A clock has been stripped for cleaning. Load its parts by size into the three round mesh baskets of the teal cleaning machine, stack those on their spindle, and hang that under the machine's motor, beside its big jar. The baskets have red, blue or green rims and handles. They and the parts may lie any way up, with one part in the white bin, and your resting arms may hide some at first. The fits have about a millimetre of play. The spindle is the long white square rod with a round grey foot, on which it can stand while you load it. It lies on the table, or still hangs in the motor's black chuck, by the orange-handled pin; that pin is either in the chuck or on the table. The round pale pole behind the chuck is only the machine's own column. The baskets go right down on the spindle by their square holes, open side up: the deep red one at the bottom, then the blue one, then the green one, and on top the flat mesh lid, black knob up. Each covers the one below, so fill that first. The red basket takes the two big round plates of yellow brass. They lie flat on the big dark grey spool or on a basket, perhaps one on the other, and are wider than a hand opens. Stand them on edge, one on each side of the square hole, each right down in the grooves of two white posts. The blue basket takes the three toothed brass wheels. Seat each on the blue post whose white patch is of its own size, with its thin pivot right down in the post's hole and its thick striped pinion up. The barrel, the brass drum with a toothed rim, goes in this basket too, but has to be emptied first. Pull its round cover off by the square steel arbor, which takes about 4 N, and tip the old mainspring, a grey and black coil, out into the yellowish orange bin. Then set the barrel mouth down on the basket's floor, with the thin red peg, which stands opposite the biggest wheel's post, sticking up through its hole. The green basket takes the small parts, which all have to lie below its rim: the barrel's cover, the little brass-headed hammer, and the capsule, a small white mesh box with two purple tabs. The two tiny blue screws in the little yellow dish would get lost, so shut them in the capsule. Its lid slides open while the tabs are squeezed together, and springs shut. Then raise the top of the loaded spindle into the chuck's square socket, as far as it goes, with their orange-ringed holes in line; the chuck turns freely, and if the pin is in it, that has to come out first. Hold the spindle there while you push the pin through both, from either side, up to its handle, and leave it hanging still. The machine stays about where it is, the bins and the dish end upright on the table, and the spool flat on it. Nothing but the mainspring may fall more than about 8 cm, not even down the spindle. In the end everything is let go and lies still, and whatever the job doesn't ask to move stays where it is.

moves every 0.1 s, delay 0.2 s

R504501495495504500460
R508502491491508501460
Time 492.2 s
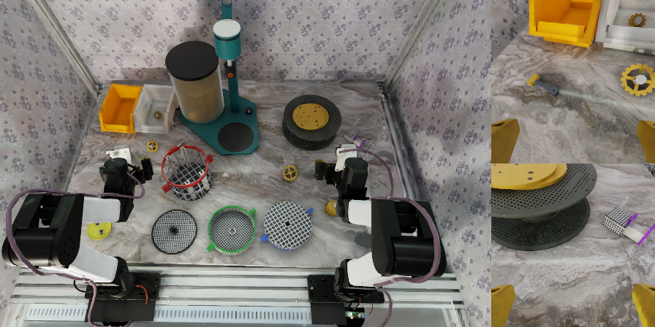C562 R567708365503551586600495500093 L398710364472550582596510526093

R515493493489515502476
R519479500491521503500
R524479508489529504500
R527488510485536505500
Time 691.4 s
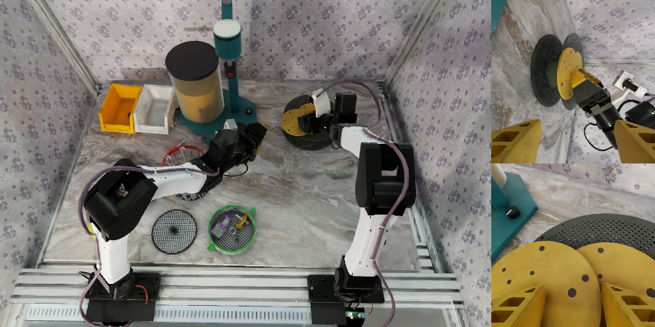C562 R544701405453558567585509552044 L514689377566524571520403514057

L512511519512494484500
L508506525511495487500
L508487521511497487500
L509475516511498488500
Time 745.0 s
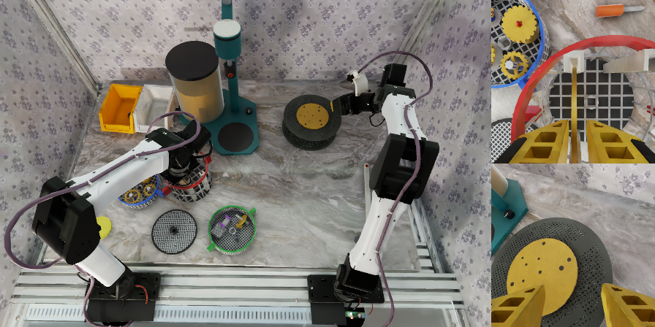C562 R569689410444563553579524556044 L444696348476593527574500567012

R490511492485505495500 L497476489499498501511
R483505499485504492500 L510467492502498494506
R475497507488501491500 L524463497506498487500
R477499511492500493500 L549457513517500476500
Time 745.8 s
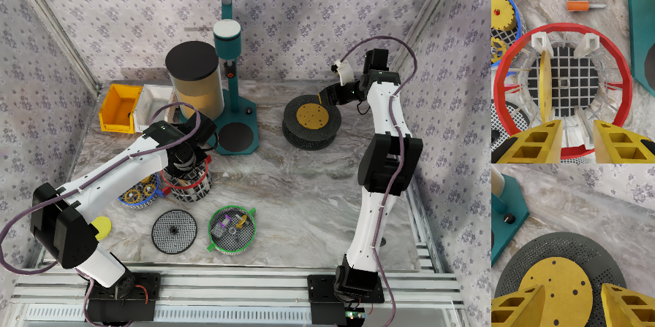C562 R559687415449571548581521556044 L459683351495592539573476564022

R502514493494502499500 L579468537533503457500
R503511495495502499500 L575474536531503459500
R502511495495502499500 L571475536531503460500
R502510495495501499500 L564482532529502463500
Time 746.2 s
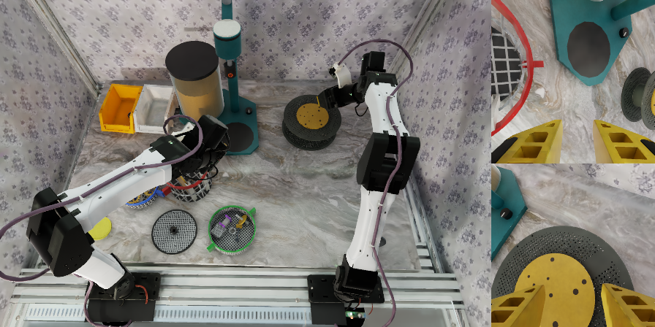C562 R559690415449572547581522555044 L479681360525576560560439552022

R502510495495501499500 L559491529527502465500
R502510495495501499500 L553494526526502467500
R501508496496501499500 L549490525527501467500
R501505498 L549482526529500465500
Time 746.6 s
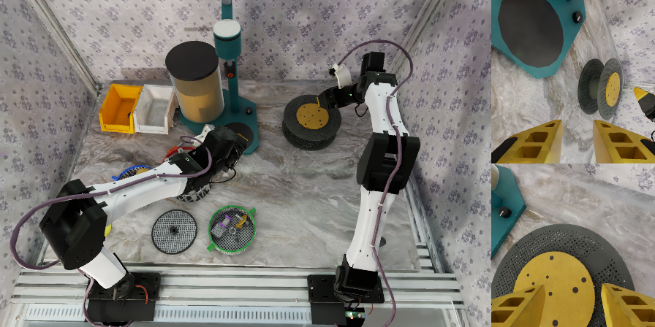C562 R559691414450574545581523553044 L494687367542555572543418537022

R500502499 L548475526530499464500
L545487524527499468500
L543497522523499471500
R500498501 L541494524520500475500
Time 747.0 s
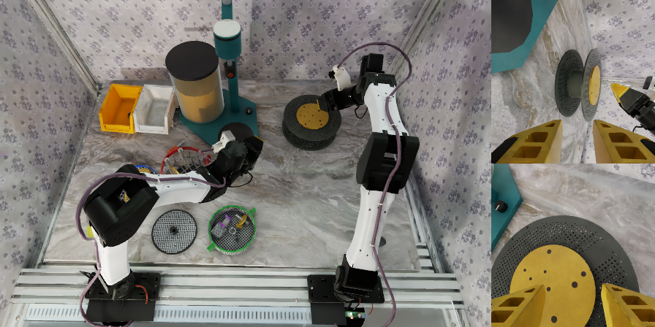C562 R560693413451575544582524552044 L508697373553533578526406522022

R500498501 L539489525518500477500
R500498501 L525480522515499481500
R500498501 L514478518512498485500
R500498501 L504476509509498488500
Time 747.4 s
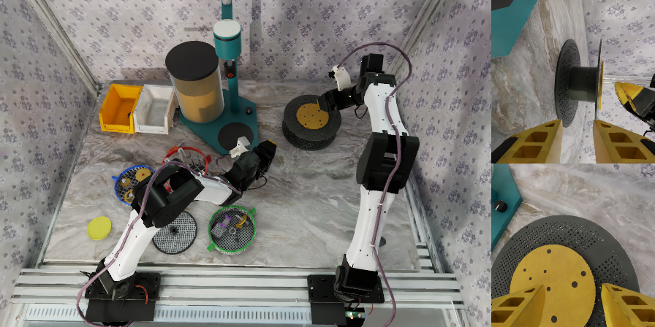C562 R560693413451575544582524552044 L520708381556520580515402514022

R500498501 L501476507508498490500
R500498501 L500477504508498491500
R500498501 L500478503508499491500
R500498501 L500479503507499491500
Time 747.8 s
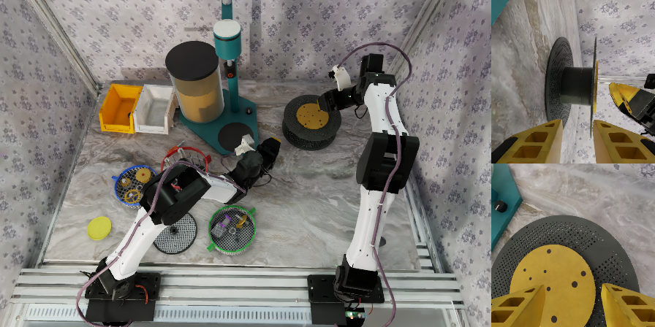C562 R560693413451575544582524552044 L522707382557517581512401512022

R500498501 L500479503507498491500
R500498501 L500481502506499492500
R500498501 L500483502506499493500
L499485502505499495500
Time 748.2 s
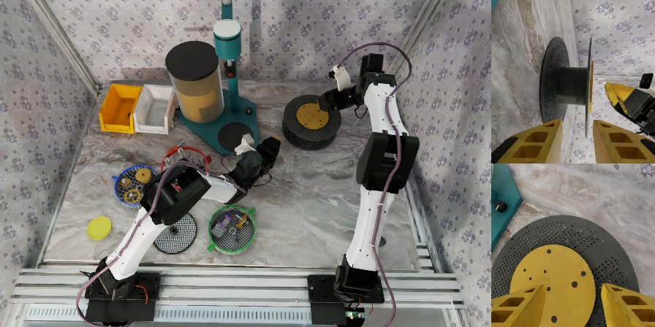C562 R560693413451575544582524552044 L522705382557513581509401510022

L500489501504499496500
L500493501502499498500
L500497500
hold
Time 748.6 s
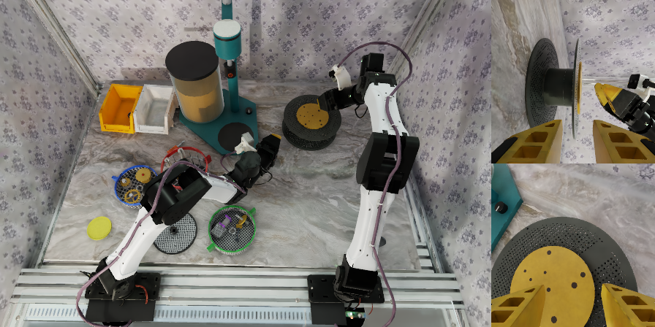C562 R560692414451575544582523552044 L522702383557507582504400506022

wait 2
R500501502503499500500
R501502505505498501500
R503513504504499500500
R505524503502499500500
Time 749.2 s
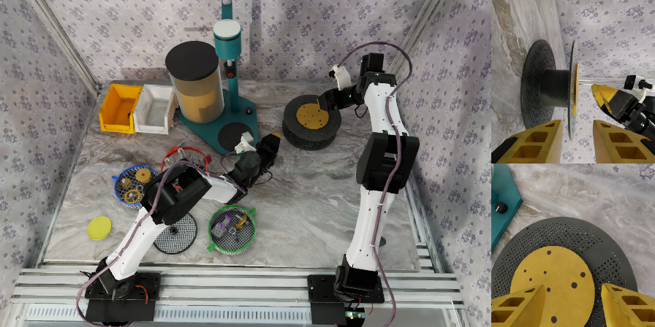C562 R560692414451575544582523552044 L522701383556507582504400505022

R504527499
R503523499502499500500
R503518499502499500500
R504511501
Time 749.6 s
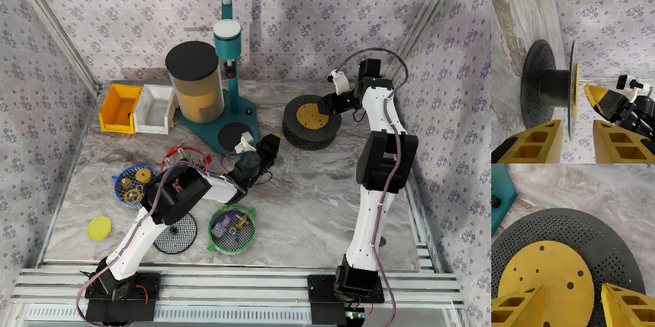C562 R559700412450576542582525552044 L522701383556507582504400505022

R504505503504499500500
R504505501
R504504499
R504504499
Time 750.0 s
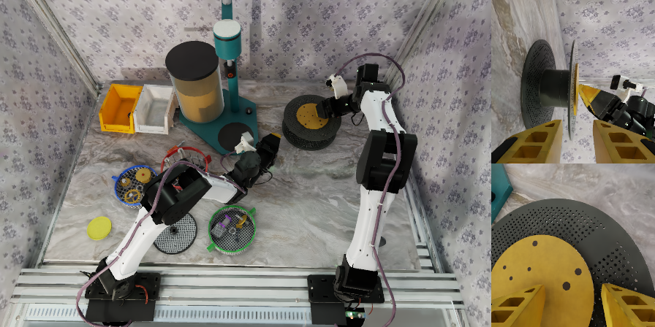C562 R559702413450575543582524552044 L522701383556507582504400505022

R504505499
R504505499
R503504498
R503504497
R502504496
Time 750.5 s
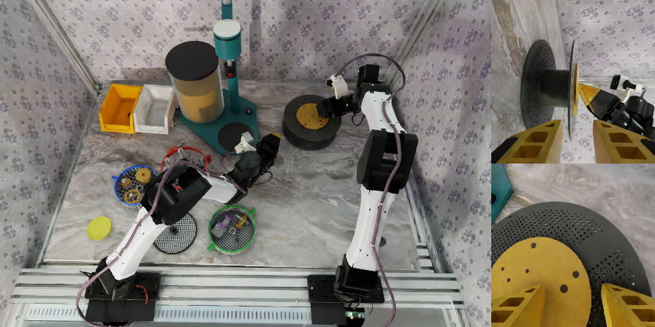C562 R560702414449573545581524554044 L522701383556507582504400505022

R502504496497501499500
R498500497498503498500
R494495498499504496500
R491496495499504496500
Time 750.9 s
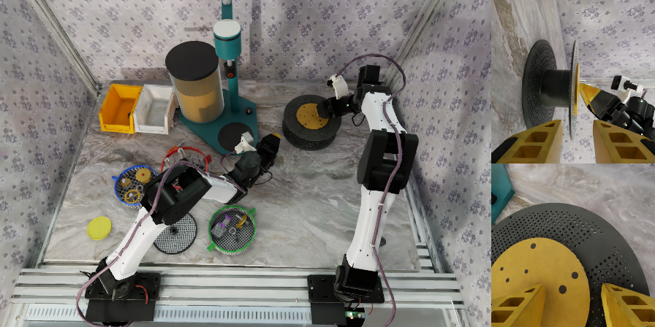C562 R560702414449573545581523555044 L522702383556507582504400506022

R489496492498505497500
R484496489497504498500
R481496488496503499500
R479497488497502500500
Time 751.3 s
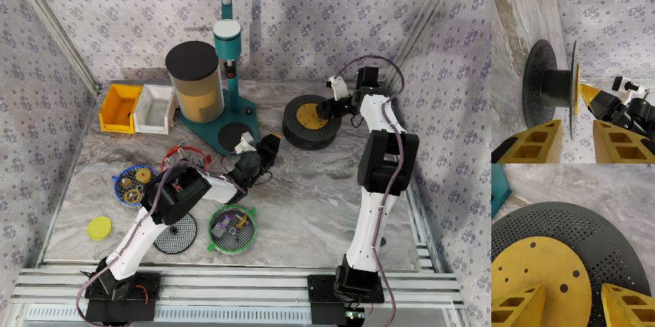C562 R559702413452573548583520553044 L522702383556507582504400506022

R477498488497502500500
R475497487497502501500
R473499486496501501500
R473499486496501501500
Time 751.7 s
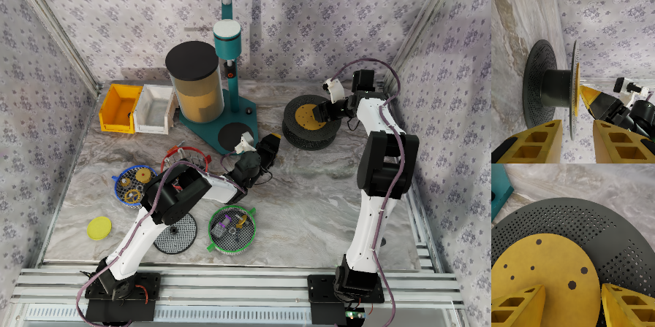C562 R556702410454574549584518552044 L522702383556507582504400506022

R473500486496501501500
R473499485496501502500
R472498485496500502500
R471497484495500502500
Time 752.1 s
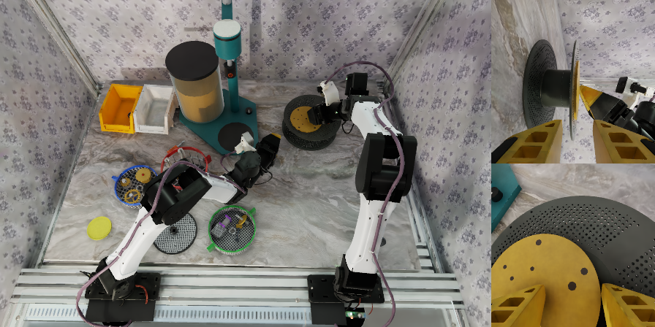C562 R552702408454574549584518552044 L522702383556507582504400506022

R472497485496500502500
R475495486497501503500
R477493487498501503500
R481493490
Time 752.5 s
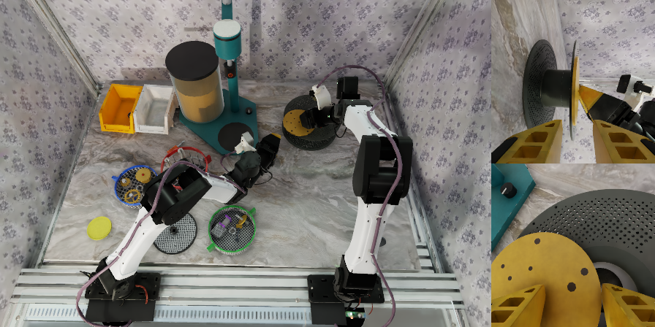C562 R545703404452574547583521552044 L522702383556507582504400506022

R481494491498499501500
R481495491
R481496490
R480497489498498500500
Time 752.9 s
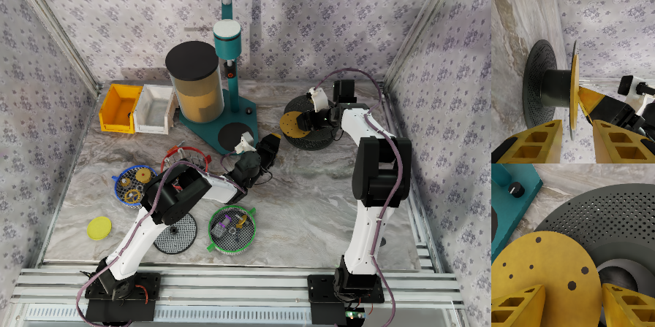C562 R543703402451573547583522552044 L522702383556507582504400506022

R483499489497498500500
R486501489497498500500
R487502489496498500500
R487502490496498500500
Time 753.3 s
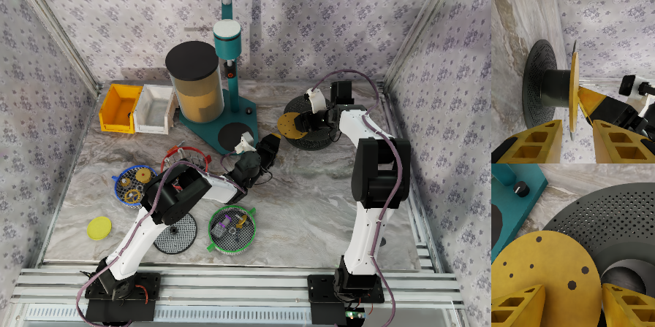C562 R541703401451573547583522552044 L522702383556507582504400506022

R487502490496499500500
R487501490496498500500
R487501490496498500500
R500500500500500500500
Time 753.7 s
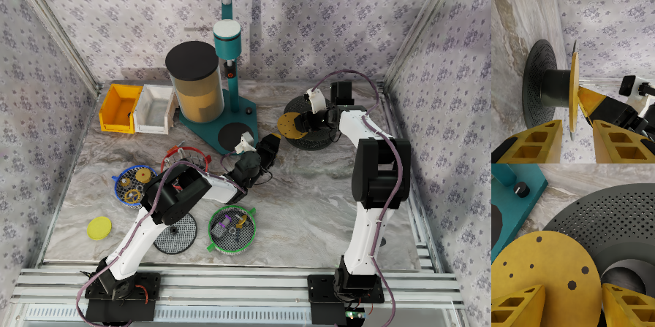C562 R541703401451573548583522552044 L522702383556507582504400506022

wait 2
R496500499
R496500499
R497500499
R497500499
R497500499
R496500499
R497500499
R497500499
hold
L500500500500500500535
L500500500500500500535
L500500500500500500517
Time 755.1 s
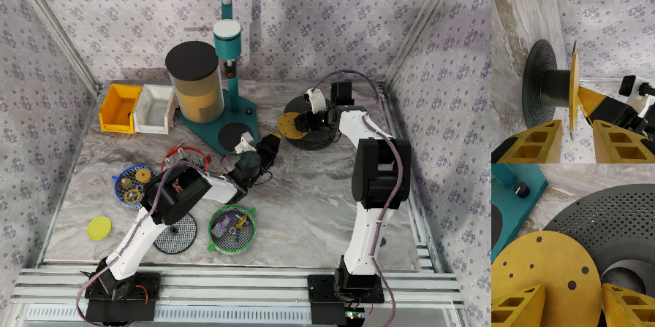C562 R541703401451573548582522552044 L522702383556507582504400506039

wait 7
L503502503500502501500
L505505505500503503500
L510504510499503502500
L513503516
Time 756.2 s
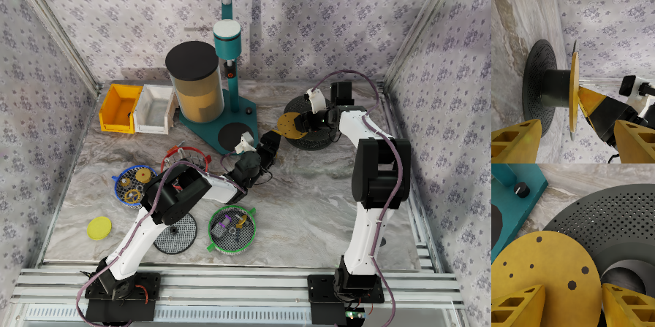C562 R541703401451573548582522552044 L522702383556508582505400506056

L514504520
L512510520499502501500
L510512518
L510512515499502501500
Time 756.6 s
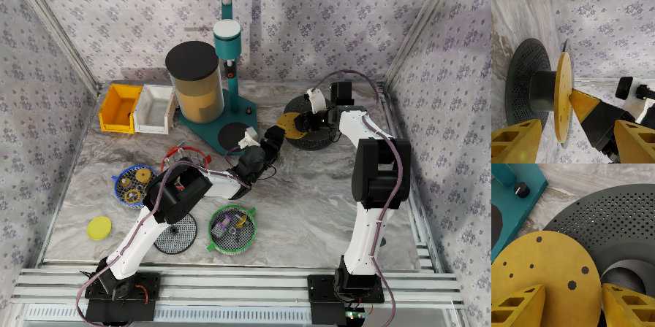C562 R541703401451573548582522552044 L526699388556506582504400504056

L508510511
L506507509
L504508506
L503508505
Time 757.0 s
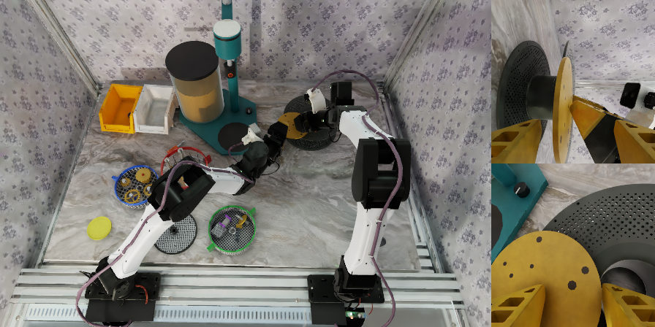C562 R541703401451573548582522552044 L528700391556506582504400505056

L502508504
L502509504
L502508504
L502507503
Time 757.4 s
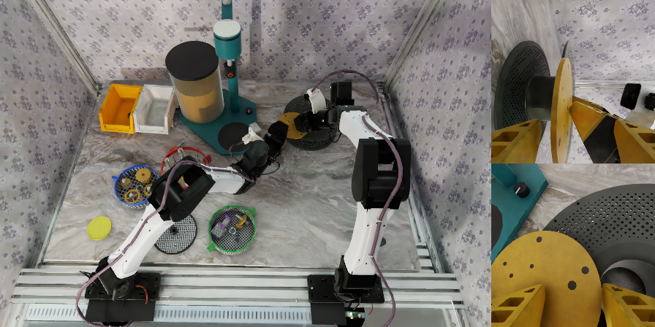C562 R541703401451573548582522552044 L528700391557506582504400505056

L501504502
hold
L501498500
hold
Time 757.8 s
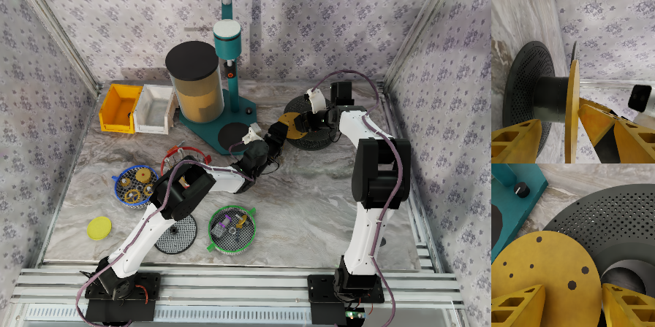C562 R541703401451573548582522552044 L528702392558508581505400506056

hold
hold
L499498500500500499460
L499496500500500499460
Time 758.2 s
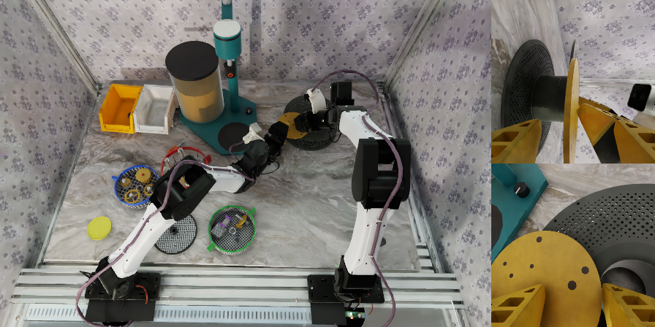C562 R541703401451573548582522552044 L528702392558507581505400506056

L499498499500500500463
L499499499500500500483
L500491500502500498495
R500503499 L500495500
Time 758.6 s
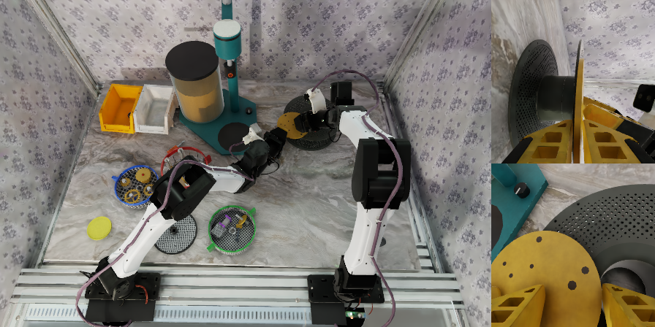C562 R541702402451572548583521552044 L528702392558507581505400505004

R500503499 L500495500
R500503499 L500496500
R500503499 L500496500
R500503499 L500495500
R500503499 L500495500
R500503499 L500496500
R500503499 L500496500
R500503499 L500496499
R500503499 L500496499
R500503499 L500496500
R500503499 L500496500
R500503499 L500496499
R500502499 L500496500
R500502499 L500496500
R500502499 L500497500
R500502500 L500497500
R500502500 L500497499
L500497500
L500497500
L500497500
L500497499
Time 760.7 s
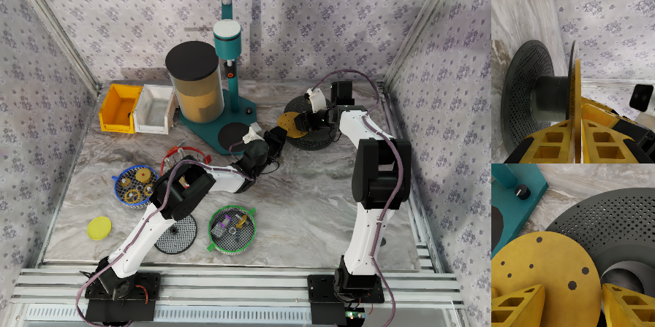C562 R541702402451572548583521552044 L528702392558508581505400506004

L500498499
L500498499
L500498499
L500498499
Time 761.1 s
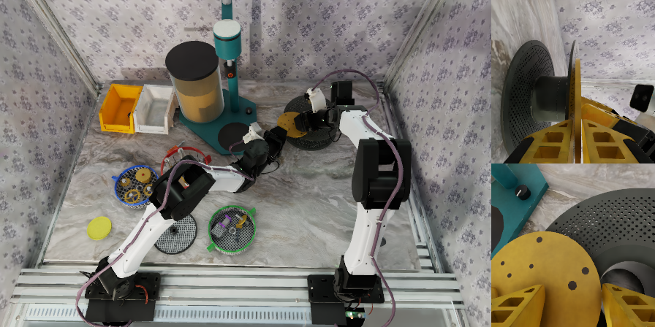C562 R541702402451572548583521552044 L528702392558508581506400506004

R502506497496498501500 L500497500
R505511493492496502500 L500497500501500499497
R507509494491496502500 L500497500
R510508494489496502500 L500496500
R513498497492498502500 L498494496502499497497
R514489501494499502500 L497493492503498496497
R512462505503501504500 L494491487502498498497
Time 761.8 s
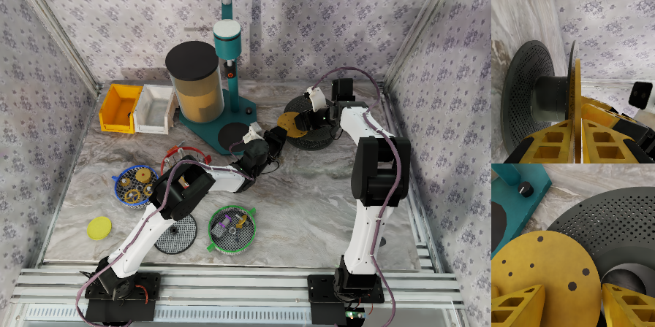C562 R541703402448574543580525555044 L528702392558508581506400506004

R510435512512503505500 L493489485501497498497
R494417511522502508500 L490491484497497503497
R477399508532501511500 L489493483494497508497
R461384500539499514500 L474489486490495513497
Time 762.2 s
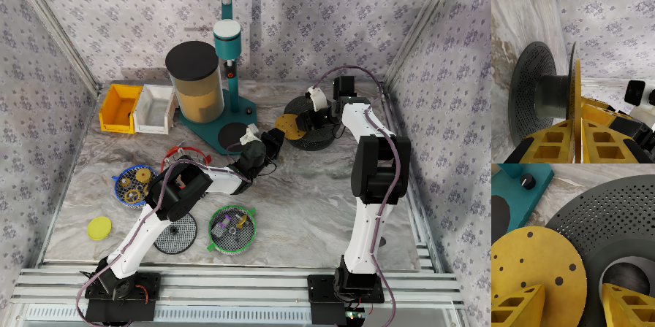C562 R542702400447575539580528554044 L525701389558511581508401508004

R448376498545498516500 L459486490488492517497
R445375500547499517500 L445480489486491520497
R450376501548501517500 L435475488485490522497
R454377500547502518500 L430469491486489523497
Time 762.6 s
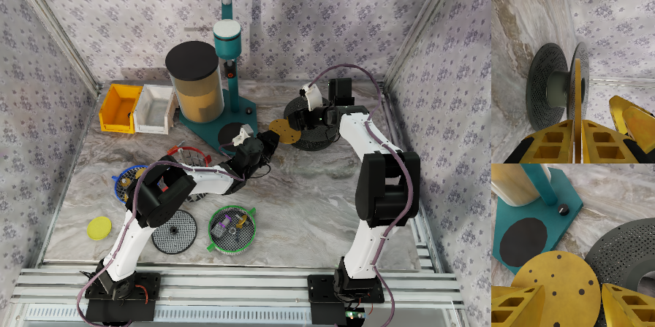C562 R527684392440561553576522561044 L517695382554529579522405520004

R456375497548503519500 L431466491486489523497
R455378493545502520500 L432475488485490524497
R455380490543502520500 L433482485483491526497
R458390497538501519500 L433481485483491526497
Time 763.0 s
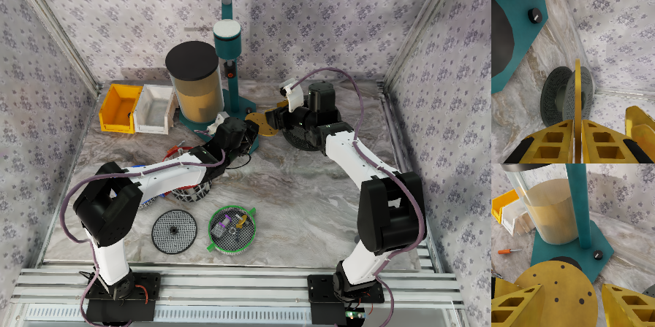C562 R509668387432538563571513569044 L497679379542548577537413533004

R464401505533502517500 L432478485484491527497
R479413508527503515500 L431474483484491527497
R490421510523504514500 L429473481484491528497
R500430510520504512500 L429479481481492529497
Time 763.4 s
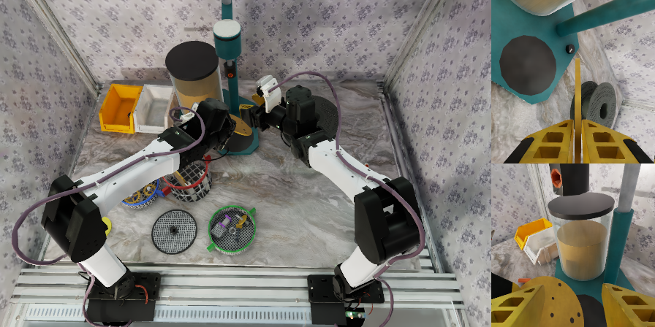C562 R493656384427521565567505574044 L479670375525567570552430548004

R504434509518504512500 L430485481479492530497
R505436508518504511500 L436488480478494527497
R505436508517503511500 L443494480477496525497
R505437507517503511500 L462518476471501520497
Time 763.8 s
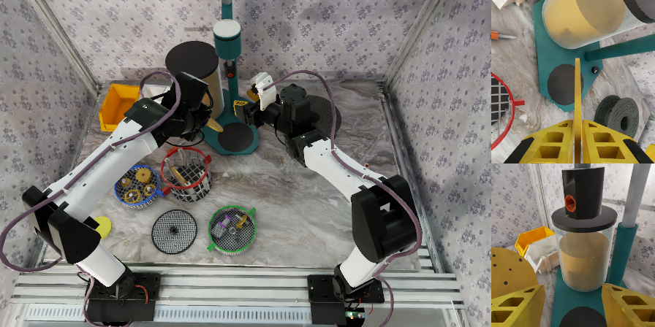C562 R492655385427519566568504573044 L461655370508578561561447559004

R504437507517503511500 L479536471466505516497
R504441506516503510500 L493560465461508514497
R505453504514502508500 L501574463458509513497
R505468501510501506500 L502571471463506512497
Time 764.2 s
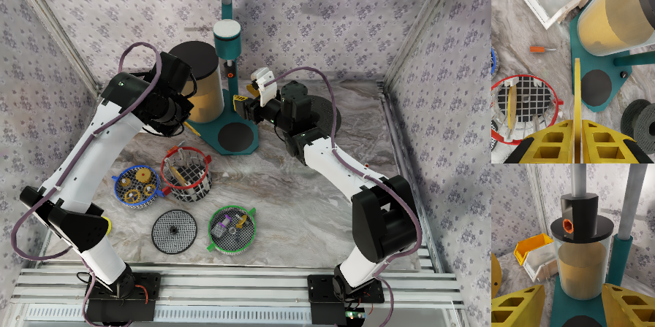C562 R491647386428511568569503573044 L452656363499591542568470567004

R503479499507500503500 L502563480469504511497
R503485498505500502500 L501543488480502508497
R503490498503500501500 L500525493487501506497
R503492498 L498516495491500505497
